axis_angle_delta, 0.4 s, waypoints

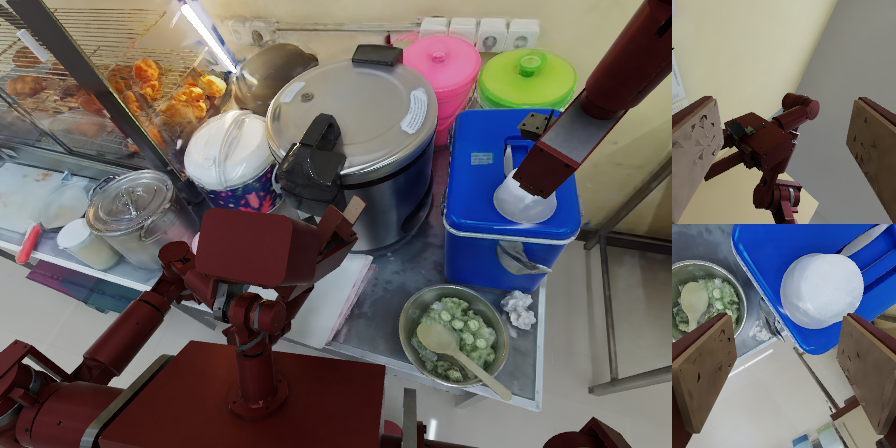R 555 -333 456, 23 0 -97, 77 -61 18, 46. L 490 -74 442, 38 -50 78, -71 37 59, 55. Base. Head -10 66. Camera 228 -160 841, 50 20 -84, 15 -98 -15

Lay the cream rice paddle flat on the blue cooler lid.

right gripper: 3.7
left position: 0.1 0.0 -0.1; rotation: 0.13 -0.64 0.76 0.1; gripper: 5.5
base: 0.0 0.0 0.0
